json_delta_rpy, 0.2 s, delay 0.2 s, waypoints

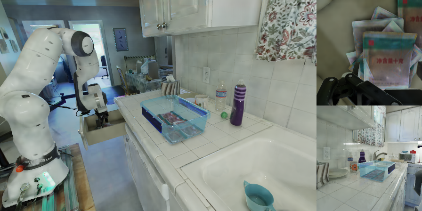R 328 430 -134, 5 13 -99, 64 76 13, 87. Camera 156 -695 438, 47 79 -38, 84 -53 -7

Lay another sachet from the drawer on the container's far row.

{"arm": {"position": {"x": 0.4, "y": -0.1, "z": -10.5}, "rotation": {"roll": -0.1, "pitch": 0.0, "yaw": 0.7}, "grip": 1.00}}
